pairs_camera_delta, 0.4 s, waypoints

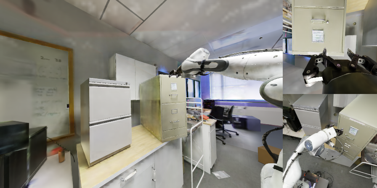R 321 -172 885, -30 32 90, -94 4 -33, 83. Camera 540, -3 -100 2

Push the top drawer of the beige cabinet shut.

done
